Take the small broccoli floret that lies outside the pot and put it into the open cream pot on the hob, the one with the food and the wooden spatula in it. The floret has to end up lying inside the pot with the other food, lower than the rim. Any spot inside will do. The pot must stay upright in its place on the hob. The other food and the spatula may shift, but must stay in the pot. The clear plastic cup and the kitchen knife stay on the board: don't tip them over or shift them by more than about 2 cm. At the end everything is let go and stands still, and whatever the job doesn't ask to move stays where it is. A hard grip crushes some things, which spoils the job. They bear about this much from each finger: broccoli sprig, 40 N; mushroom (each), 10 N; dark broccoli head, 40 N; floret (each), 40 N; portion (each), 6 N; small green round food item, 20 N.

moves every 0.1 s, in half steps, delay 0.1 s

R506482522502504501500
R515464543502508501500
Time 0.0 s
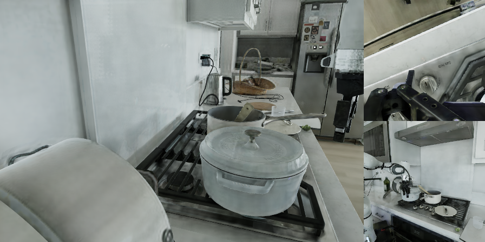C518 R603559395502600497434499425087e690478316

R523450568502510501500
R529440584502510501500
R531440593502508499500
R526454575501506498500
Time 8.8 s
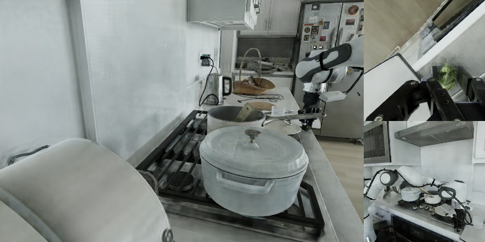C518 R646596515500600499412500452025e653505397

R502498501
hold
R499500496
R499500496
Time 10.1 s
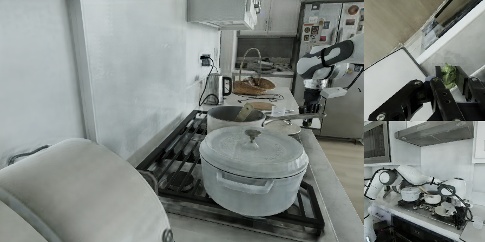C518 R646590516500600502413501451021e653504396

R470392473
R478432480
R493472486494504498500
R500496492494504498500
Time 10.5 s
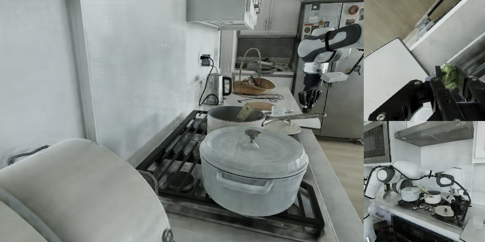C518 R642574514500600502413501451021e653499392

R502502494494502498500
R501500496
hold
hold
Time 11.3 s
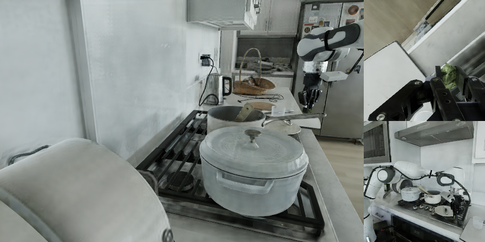C518 R641574512500600500413500452021e653500393

hold
hold
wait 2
R476488488502506501500
R455476476504510501500
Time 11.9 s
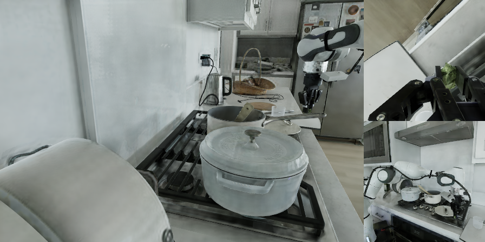C518 R642574513501600500412500452021e653500393

R433462464506514502500
R422452452506514502500
R420448442506512502500
R426450437505512503500
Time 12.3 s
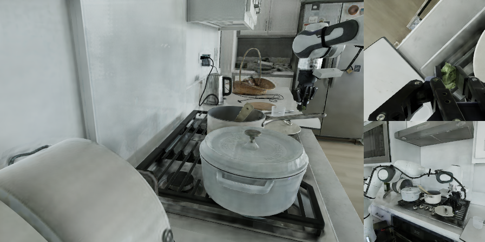C518 R632570511500600502410501457021e651498390

R429454434505512503500
R431458432505512503500
R431460432506512502500
R429462434506512502500
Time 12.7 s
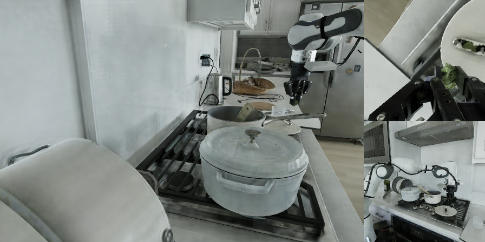C518 R621562504500600504407501463021e649493384

R428462435505512503500
R426464435505512503500
R426464435505512503500
R426466435505512503500
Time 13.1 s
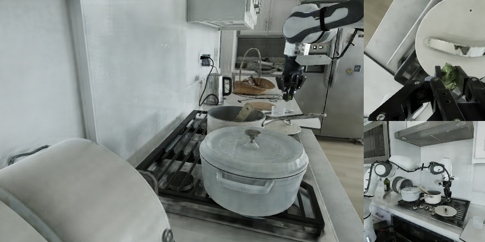C518 R609555497500600506405502469021e647489378

R425468433505512503500
R423470432505512503500
R423470432505512503500
R423472432505512503500
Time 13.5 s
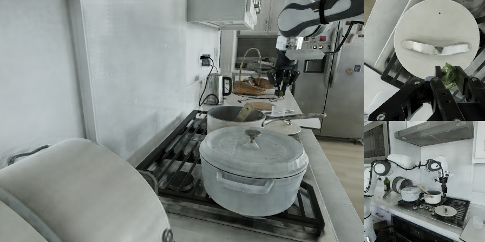C518 R597549490500600509403502475021e646487373

R423474432505510503500
R423478432503510503500
R421482432504510501500
R421486432504512501500
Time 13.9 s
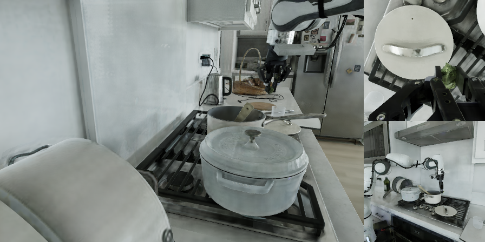C518 R585545483499599512402501481021e644485370

R421488432504512501500
R418496433504512501500
R419504437503510503500
R418508441503510503500
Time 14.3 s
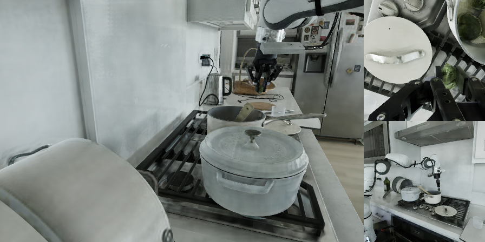C518 R572543475500599514401501487021e641485367

R420526450506510502500
R422544459506510502500
R422560465506510502500
R434580474504508501500
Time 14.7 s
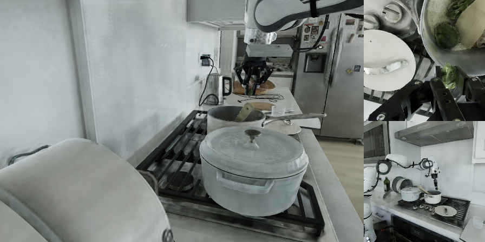C518 R560545468500599515400501493021e638486365

R446592484
R457592489
R472570490
R479560492
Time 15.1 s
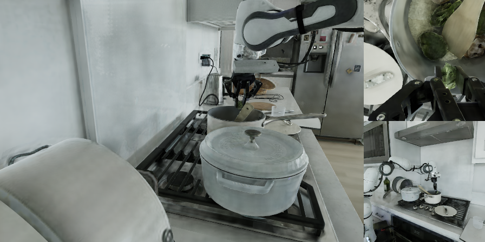C518 R553557467501599516400502496021e634488366

R486550492
R489546493
R490544491
R490540489
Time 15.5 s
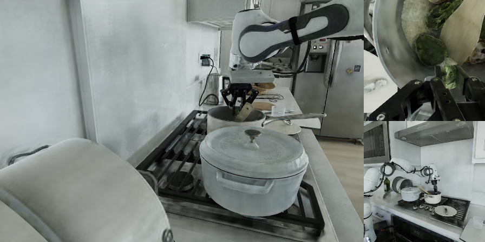C518 R551564467501599516400502497021e632490367

R492536490
R492532490
R492528490
R492528490
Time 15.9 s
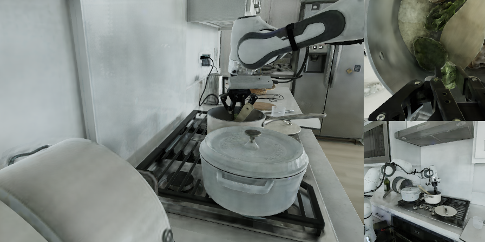C518 R551568468502599516400502497021e631491368

R492528490
R493522488
R493516488
R493512488
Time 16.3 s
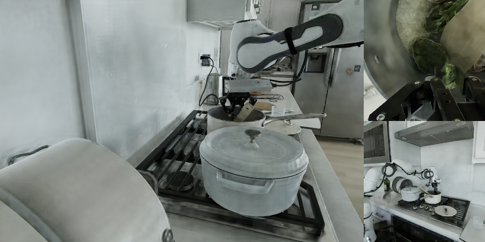C518 R551571468502599516400502496021e631491368

R493508488
R493508488
R493508488
R497508487
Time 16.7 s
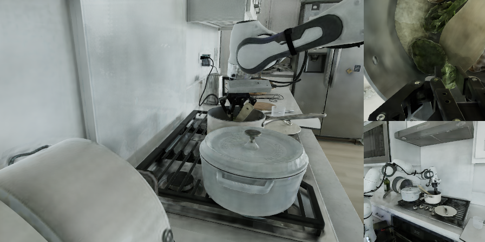C518 R550571468501599517400502496021e630491368

R501504488
R504500491
R506494493
R505492495
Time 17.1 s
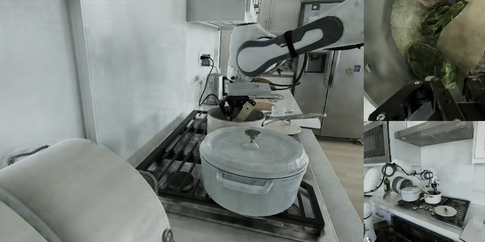C518 R549573467500599517400501496021e631491368

R504494499
hold
hold
R499504502
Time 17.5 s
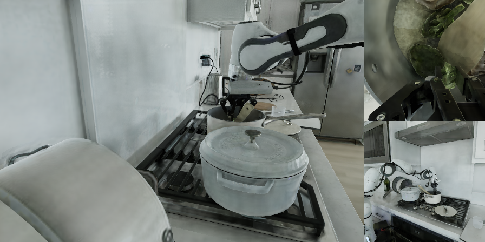C518 R550571466500599517400501496021e632490367

R498504501
R497502503
R497502503
R499502504
R499502504
R497502503
R497502503
R497502503502500501517
R497502503502500501517
R497502503500500500515
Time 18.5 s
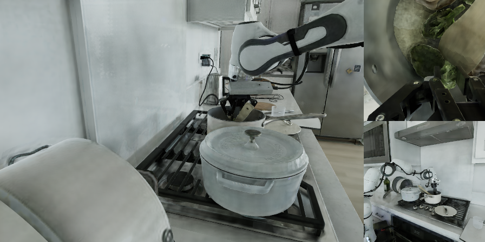C518 R550572466500599517400501496028e632490367

R499502502500500500507
R500500500
hold
hold
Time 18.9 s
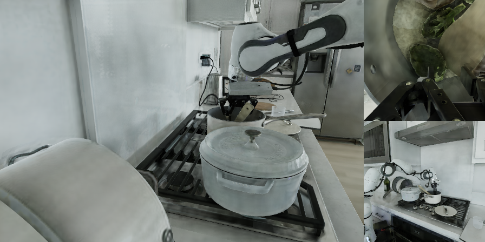C518 R550572466500598517400501496039e632490367

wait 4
R499468496
R500438494
R502394486500500500540
R506360477498500499540
R507346473498500499540
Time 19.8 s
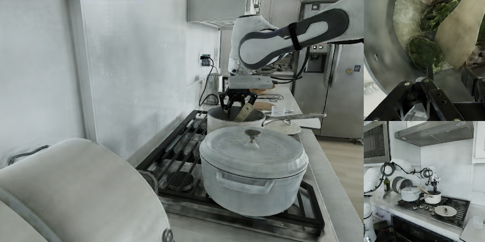C518 R549564467499598518400500496046e632489367

R507348473497500497538
R506398479497498497529
R502446486497498495521
R500486492497498495513
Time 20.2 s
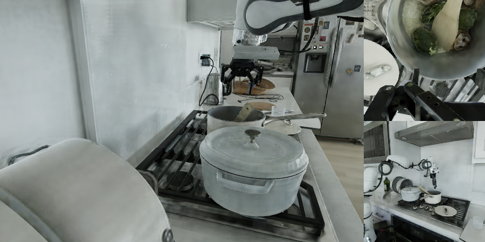C518 R550543464498598518400498497079e635487365

R500504494497498495500
R500506494
R500504494
R499500496
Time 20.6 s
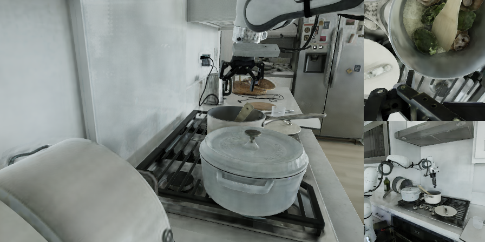C518 R550543463498598518400499497088e635487365

R499498498
hold
hold
hold
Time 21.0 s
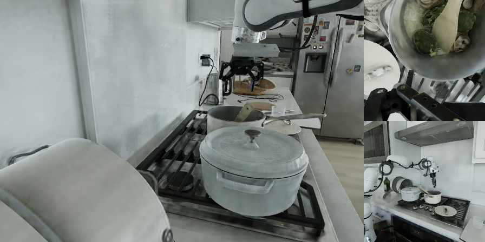C518 R550543463499599517400500496088e634487365

hold
hold
hold
hold
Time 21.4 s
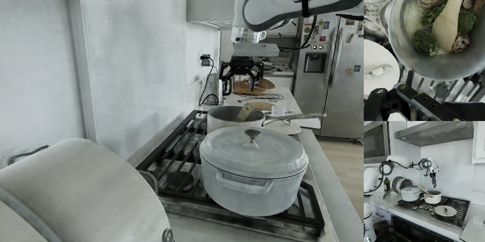C518 R550543463499599517400500496088e634488365

hold
hold
hold
hold
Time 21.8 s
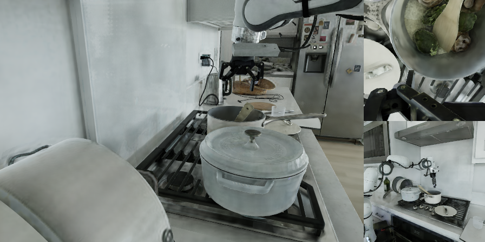C518 R550543463500598517400500496088e634488365

hold
hold
hold
hold
